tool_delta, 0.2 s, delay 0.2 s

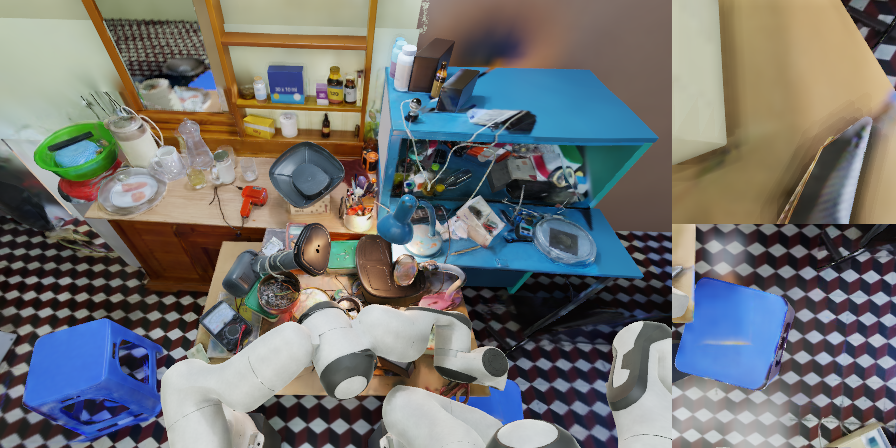R 692 803 169, 0 100 -1, 100 0 4, 23. L 437 1135 311, 7 98 20, 91 1 -40, 54. Camera 1149, 1 78 63, 100 -2 0

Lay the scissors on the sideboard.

R500500500500500500501 L499499501500500500498
